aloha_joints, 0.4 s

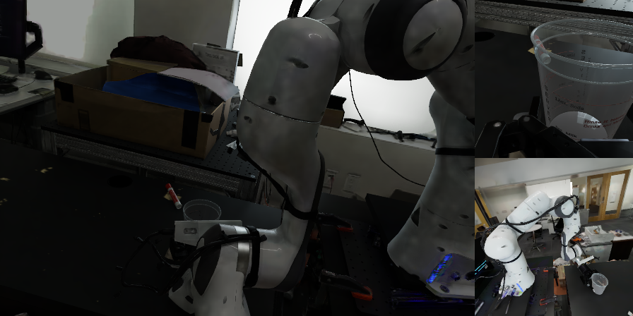R joints 23 57 1 -115 -85 104 -9, 493 -41 42, 33 -91 -26, -94 -35 1, 88. Camera 397 576 566, 6 -90 -44, -98 -14 16
[0.393, 0.998, 0.017, -2.015, -1.485, 1.812, -0.160, 1.00]

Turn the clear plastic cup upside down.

[0.393, 0.996, 0.009, -2.013, -1.488, 1.821, -0.162, 1.00]
